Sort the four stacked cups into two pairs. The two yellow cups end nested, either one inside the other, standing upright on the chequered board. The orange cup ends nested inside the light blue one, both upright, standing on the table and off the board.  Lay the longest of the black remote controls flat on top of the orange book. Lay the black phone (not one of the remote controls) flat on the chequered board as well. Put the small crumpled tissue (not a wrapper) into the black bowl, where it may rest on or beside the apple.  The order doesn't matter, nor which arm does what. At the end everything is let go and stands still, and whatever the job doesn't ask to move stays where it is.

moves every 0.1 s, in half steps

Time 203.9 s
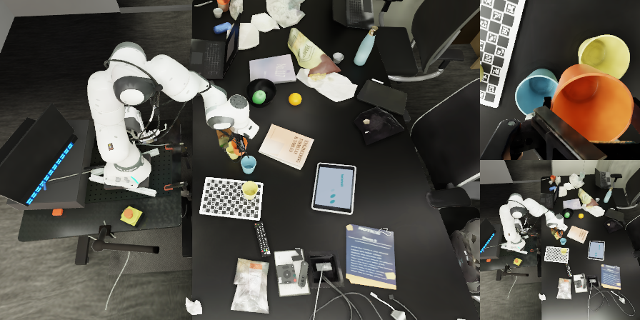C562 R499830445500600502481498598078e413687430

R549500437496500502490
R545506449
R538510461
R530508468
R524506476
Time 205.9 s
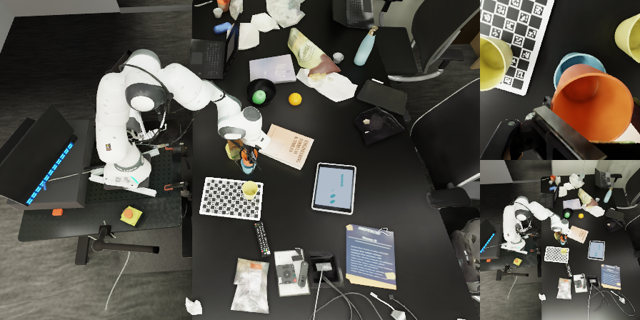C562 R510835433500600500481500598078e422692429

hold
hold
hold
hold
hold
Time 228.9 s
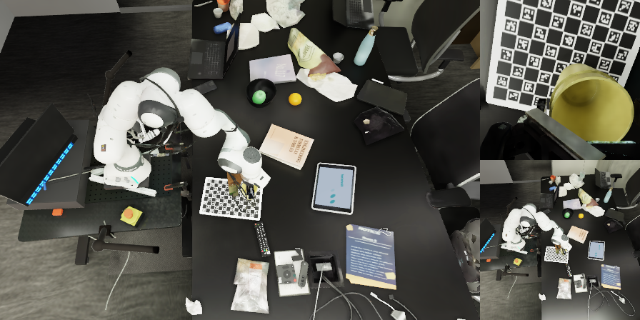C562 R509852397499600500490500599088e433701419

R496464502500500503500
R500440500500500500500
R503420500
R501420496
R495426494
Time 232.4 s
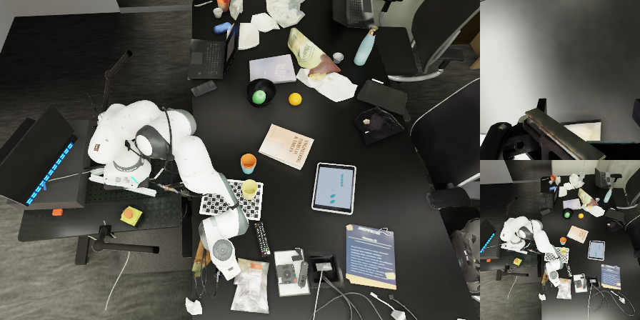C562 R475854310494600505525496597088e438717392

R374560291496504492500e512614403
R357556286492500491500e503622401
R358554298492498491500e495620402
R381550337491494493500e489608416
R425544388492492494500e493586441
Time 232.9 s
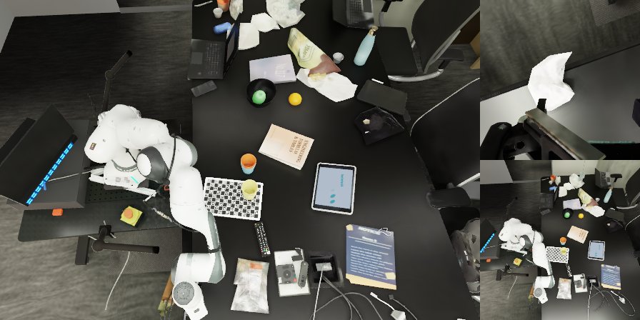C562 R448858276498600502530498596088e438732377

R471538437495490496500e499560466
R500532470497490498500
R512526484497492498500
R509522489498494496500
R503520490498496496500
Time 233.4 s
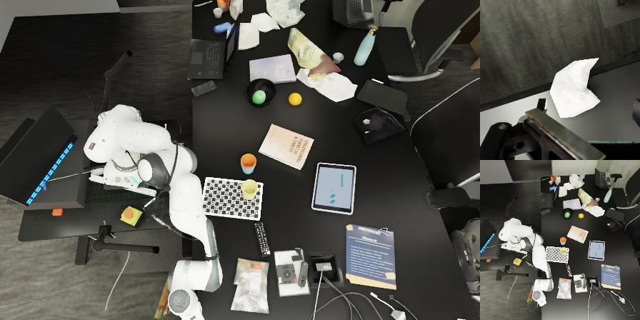C562 R446860271498600501527499596088e437737374

R499520492498496496500
R497518490
R495514491
R497508490
R499502492
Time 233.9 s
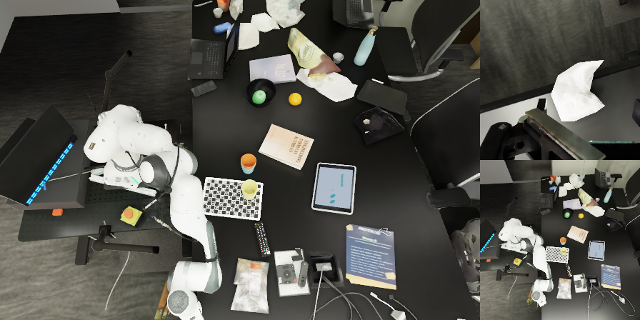C562 R446863271499600501526499597088e437739373

R501498496
R502496497
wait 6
R499498504
R500510500
R499522494
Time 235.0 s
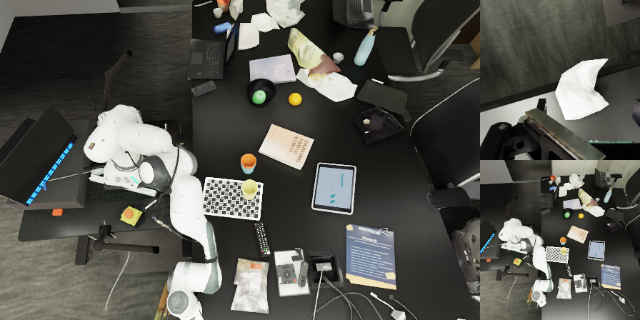C562 R446863270500600500525500597088e437739373

R497532490
R498540486
R499534484
R501526486
R504518488
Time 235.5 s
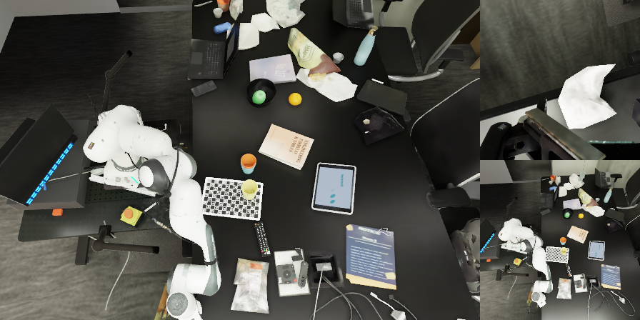C562 R445867269500600501526499597088e436742371

R506512492
R506510492
R504508495
R501518496
R500528497
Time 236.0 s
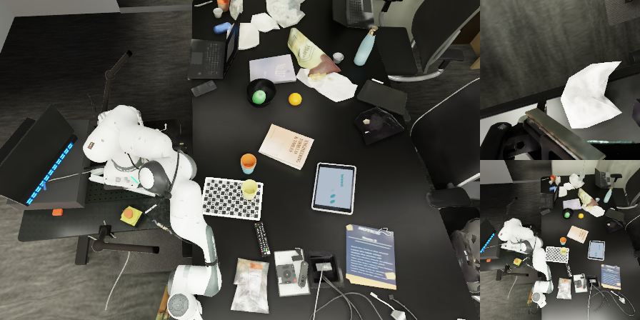C562 R446869268500600501525499597088e436744370

R498532499
R498532499
R498522499
R501512498
hold
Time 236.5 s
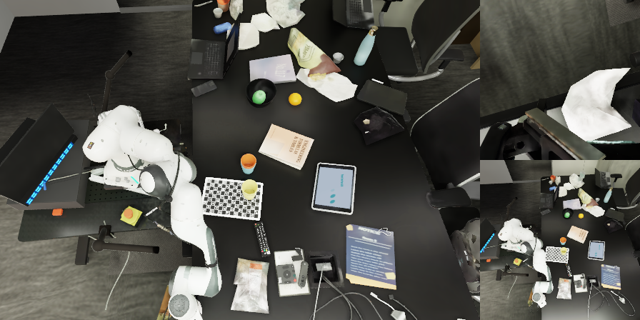C562 R445874268500600501525499597088e436747369

hold
R500496500
hold
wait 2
R500496503500502500460
R500496503500502500460
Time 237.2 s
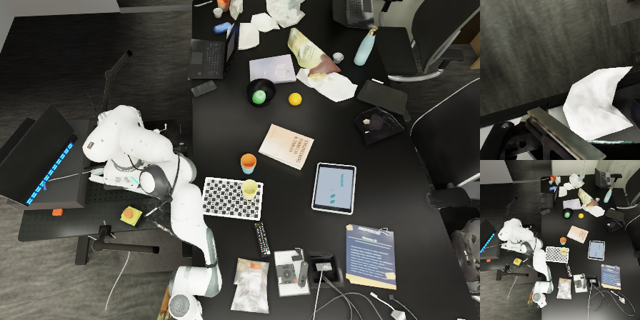C562 R445874268500600500525500597080e436747369

R500498503500502500460
R500498503500502500460
R500498503500500500460
R500496510502500501460
R499498512502500501460
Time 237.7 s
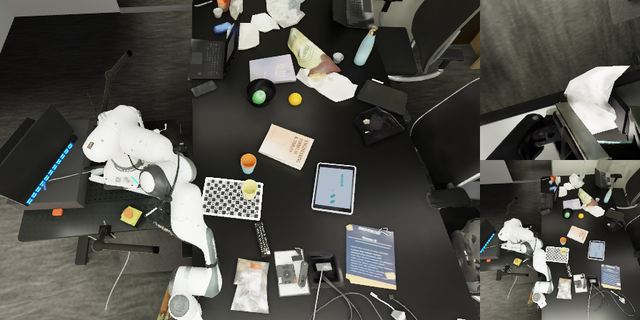C562 R446873267500600500525500597048e436747369

R497498510502500501460
R497498510502500501460
R497498510
R497498510
R497498510
R497498510
R499476512
R500452513
R502434520
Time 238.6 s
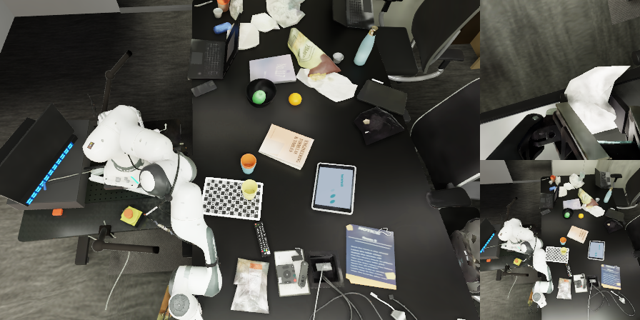C562 R446871267500600499526501597047e436745370

R503422525
R499438527
R496458525
R490476520
R486486515505498504490
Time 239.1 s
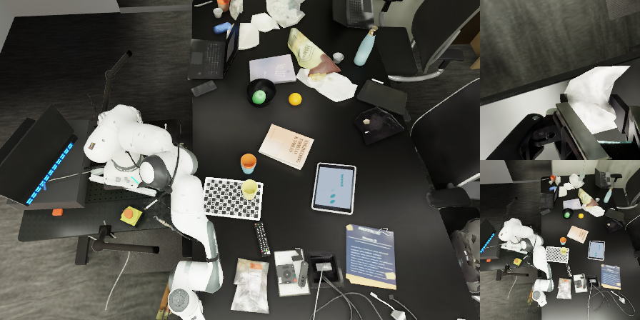C562 R448863269501600498527501596047e438739373

R485490509505498504490
R489488507505498504490
R492488504
R496488502
R499492502
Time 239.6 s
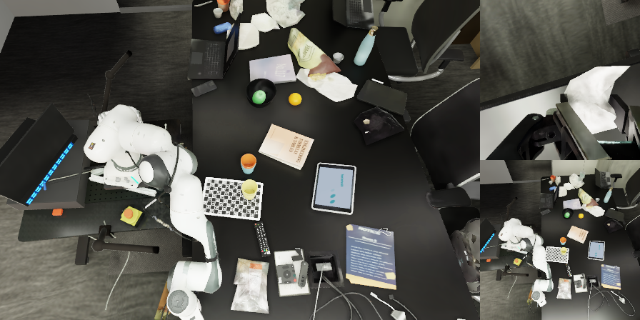C562 R446862270500600500526500597047e437738373

hold
hold
hold
R500504500
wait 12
R502480504
R505458509
R516432545498496499490
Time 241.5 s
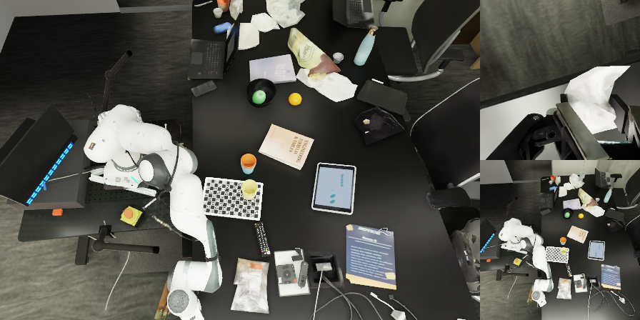C562 R446861271500600500526500597047e437738374

R526410584
R531416610502494497490
R530430622504492495490
R522448621504492495490
R509464590502494497490
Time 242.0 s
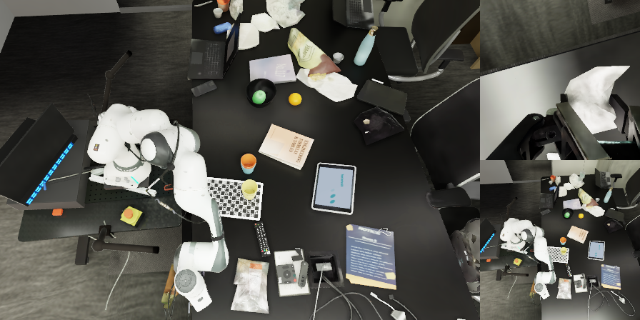C562 R453850285500600501523499597047e441725387

R506472583501492496490
R507476582501490496490
R513476588501486493490
R512476573501486493490
R514476577501486493490
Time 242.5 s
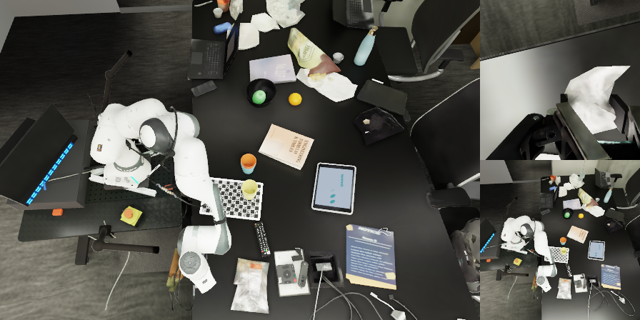C562 R457848301500600503519497598047e441718396

R517476579501484493490
R518478588500484490490
R516480571499486492490
R518480575500486490490
R520480579500484490490
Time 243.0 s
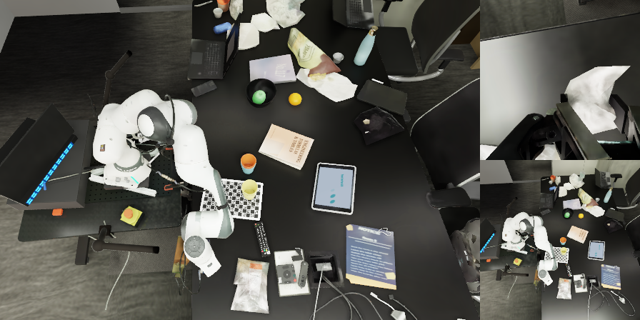C562 R461847316501600505512495599047e439711405

R524480587501484488490
R520482572500486490490
R524482574501486488490
R524482577500486487490
R527482586500486487490
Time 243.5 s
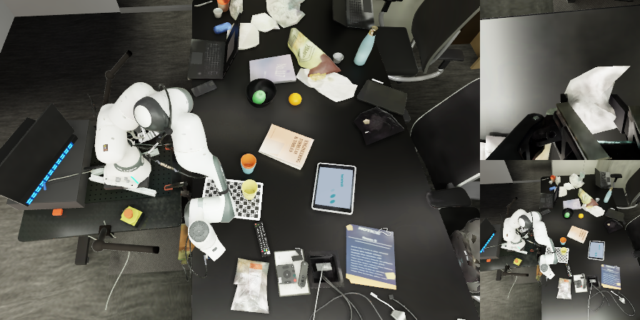C562 R465847331502600507504493600047e436706412

R523484571500488487490
R525484575500488487490
R527484576503488487490
R531484585503488487490
R526484568500490487490
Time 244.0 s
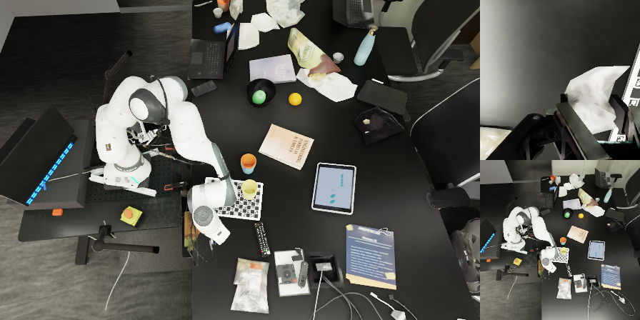C562 R468846344503600509497491600047e433702418

R528484572500490487490
R527484576501490486490
R529484586503488487490
R524484570501490488490
R526482571501490488490
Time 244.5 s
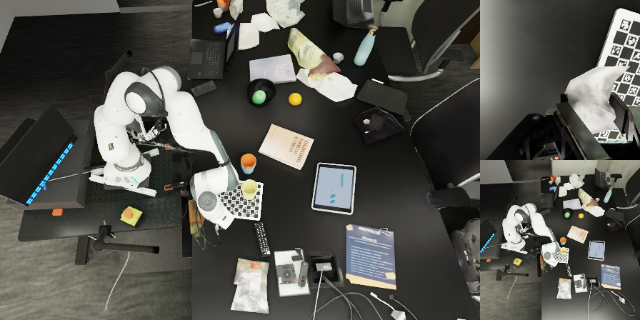C562 R473846360505599511488490599047e429697423

R528482575501492488490
R531484585503492487490
R526484568501494488490
R526484571501494488490
R526484574501494488490
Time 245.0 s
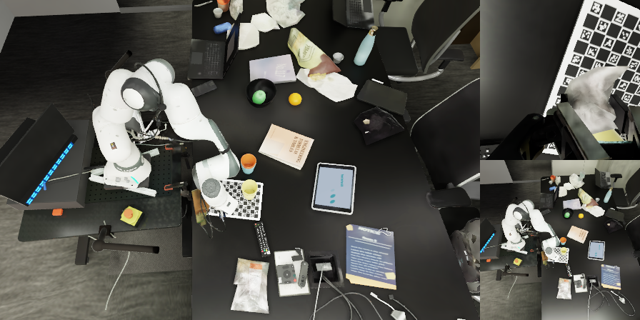C562 R478845374506599513480488597047e425695427

R531484585503494487490
R526486568501496488490
R526486571503496490490
R526484574503496490490
R530484582503494490490
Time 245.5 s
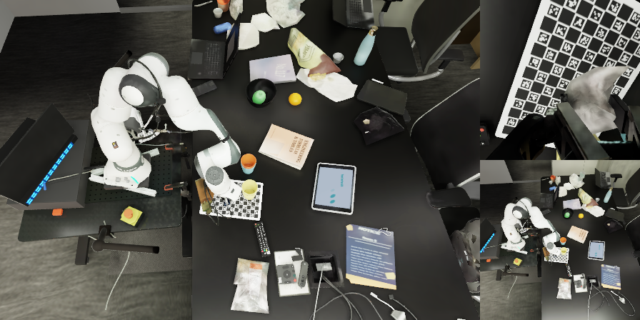C562 R482844389508598516474487596047e422693431

R525484565502496491490
R526486571502496491490
R526486574502496491490
R530486582503494490490
R525486565503496490490
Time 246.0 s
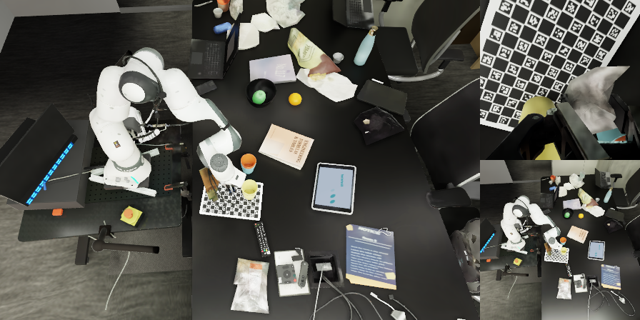C562 R486844402508598518468486594047e420692434

R526486568503496490490
R529486570503496490490
R532484580503494490490
R531484565502496491490
R536486568502496491490
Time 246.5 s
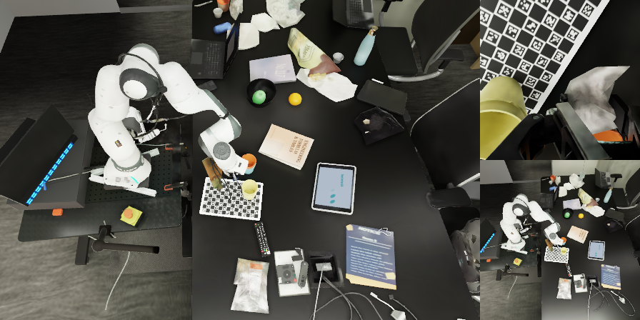C562 R490843418509597520461485591047e418691437

R538486572503494490490
R542486580503494490490
R537488564502496491490
R537488567502496491490
R539490571502496491490
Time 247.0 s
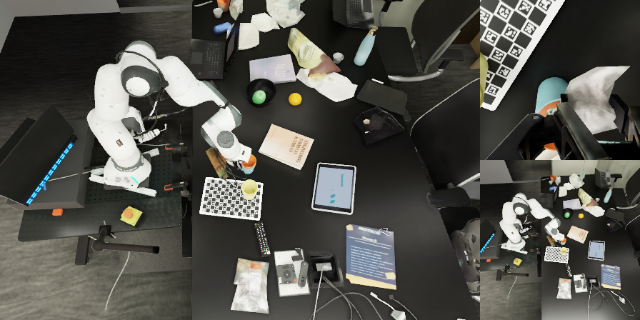C562 R494842432510597523455484588047e417691441

R543490579503494490490
R538492562502496491490
R538496565502496491490
R540498569502496491490
R544500577502494491490
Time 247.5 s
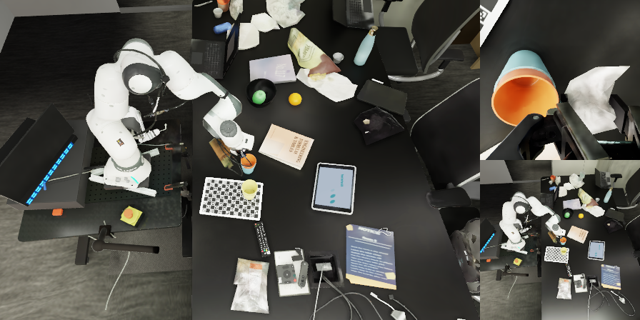C562 R497840445511596526449483584047e416692443

R541502562501496493490
R541504565501496493490
R544506567501494493490
R547506577501494493490
R542506563499496494490
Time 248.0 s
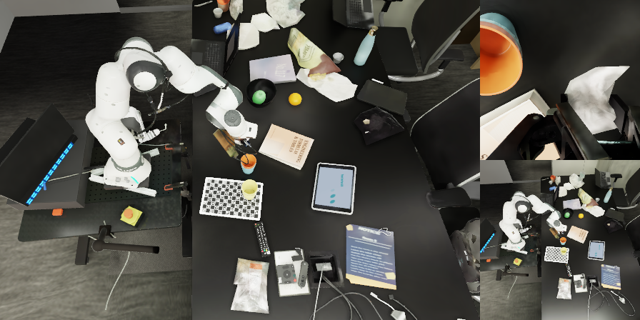C562 R502839461512595529443483580046e416694448

R541506567499496494490
R542506570501494493490
R546506578501492493490
R541506562499494494490
R543506566499494494490
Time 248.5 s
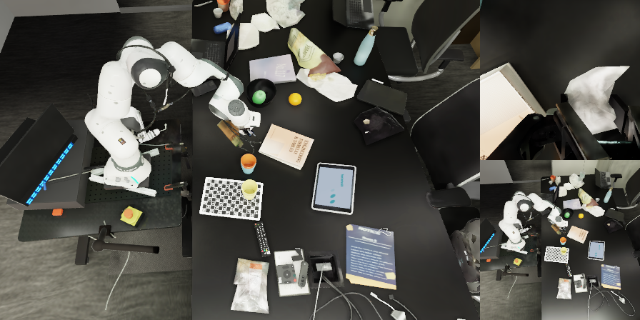C562 R506839474513594531438483577046e417696452

R542508570501492496490
R544506580501490496490
R538508565501492496490
R539508568501492496490
R539508573501490496490
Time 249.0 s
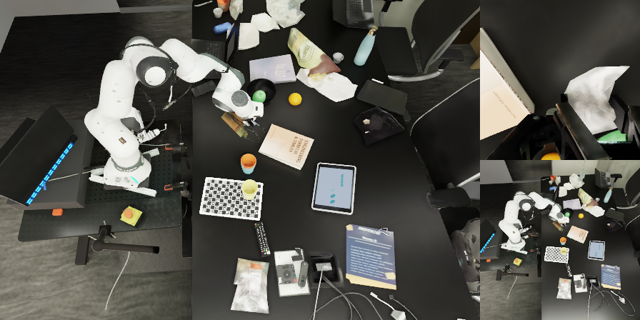C562 R511838489514593533433484573046e418700457

R543506582501490496490
R537508567501492498490
R536508571501490498490
R538508575501490498490
R543508584502488497490
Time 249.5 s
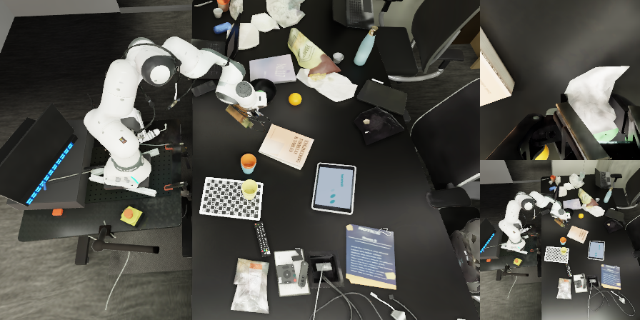C562 R515838502514593535429485569046e420704461

R537508569501490498490
R538510572501490498490
R538510575501490498490
R541508587502488497490
R536510571501490498490
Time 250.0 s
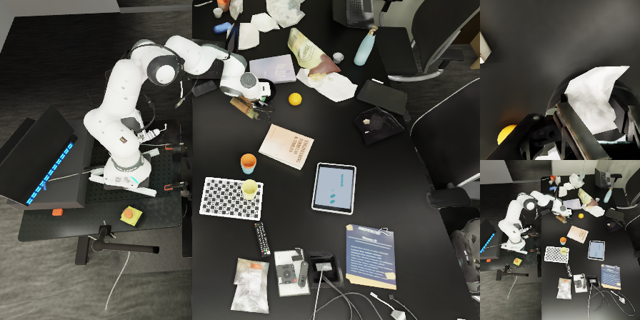C562 R520837518513592537423485563046e422710466

R536510574501490498490
R538510578501490498490
R543508589502490497490
R538510572501492498490
R538512575501492498490
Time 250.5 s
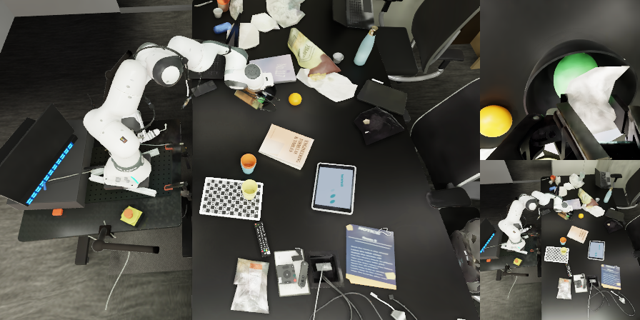C562 R525837532513591540420486558046e424717470

R537512579501492498490
R543510589501492498490
R536510574501494498490
R536514574
R536516568498496499490
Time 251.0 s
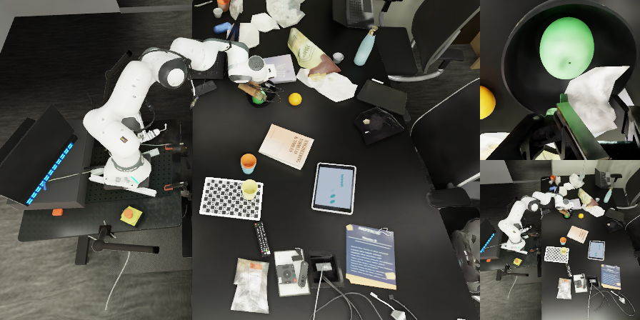C562 R529836545512590541418486555046e426726474

R534516567
R532516560
R529516550498496499490
R526516535
R522520524
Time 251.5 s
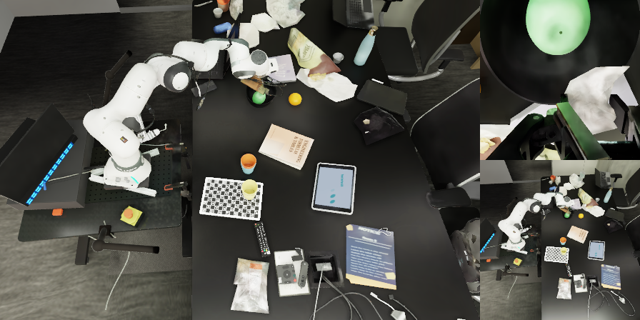C562 R532837555512590542417486554046e428735476

R521522516
R519524512
R517524511
R515526509
R515526509
